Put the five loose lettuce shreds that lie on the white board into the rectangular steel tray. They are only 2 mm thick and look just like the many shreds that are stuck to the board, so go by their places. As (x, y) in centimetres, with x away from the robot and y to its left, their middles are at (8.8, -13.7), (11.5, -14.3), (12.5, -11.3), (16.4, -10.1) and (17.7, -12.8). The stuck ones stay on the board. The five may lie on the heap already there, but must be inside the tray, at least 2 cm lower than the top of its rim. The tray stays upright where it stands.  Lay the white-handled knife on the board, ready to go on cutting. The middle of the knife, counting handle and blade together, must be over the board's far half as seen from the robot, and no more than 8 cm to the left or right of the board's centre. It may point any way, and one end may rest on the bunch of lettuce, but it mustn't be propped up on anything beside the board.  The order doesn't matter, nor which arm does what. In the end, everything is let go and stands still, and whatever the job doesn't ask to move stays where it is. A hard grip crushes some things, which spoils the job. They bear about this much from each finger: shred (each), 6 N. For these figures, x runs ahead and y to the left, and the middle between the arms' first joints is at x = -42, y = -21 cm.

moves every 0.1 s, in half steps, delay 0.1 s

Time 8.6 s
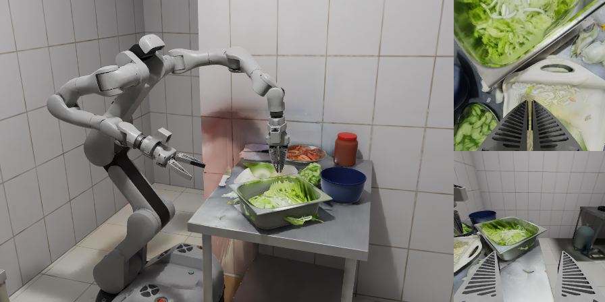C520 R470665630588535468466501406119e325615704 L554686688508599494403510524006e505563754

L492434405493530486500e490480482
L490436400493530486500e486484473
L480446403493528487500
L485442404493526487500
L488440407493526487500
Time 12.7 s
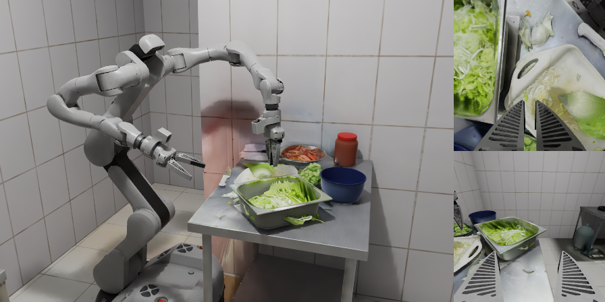C520 R470665630588535468466501406119e325615704 L547680689506600495451508587020e505558762

L494534543508514504500e499498496
L499534522503506501500
L497554520501504504500
L494564525
L496548518503500501500
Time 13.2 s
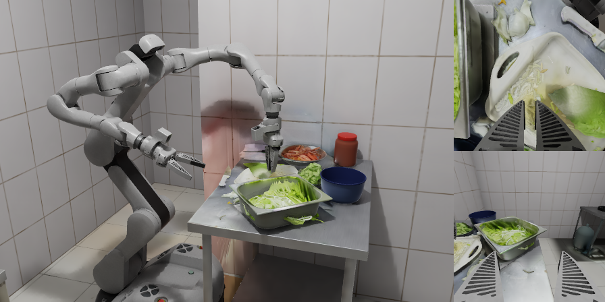C520 R470665630588535468466501406119e325615704 L546691698502600499458502591020e506561762

L497538510e500516483
L501536504503500501500
L499530498
L495528498
L496524499
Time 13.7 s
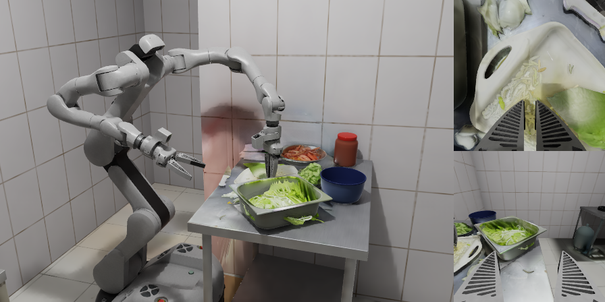C520 R470665630588535468466501406119e325615704 L546700699501600500457500590020e507566759

L498518501503502501500
L499514503
L499514503
L499514503
L500510500
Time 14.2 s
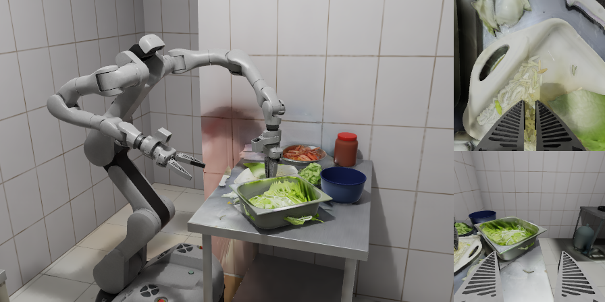C520 R470665630588535468466501406119e325615704 L546704700501600501457499590020e507569757

L500508500
L500506500
L500506500e496496489
L500506500e496494489
hold
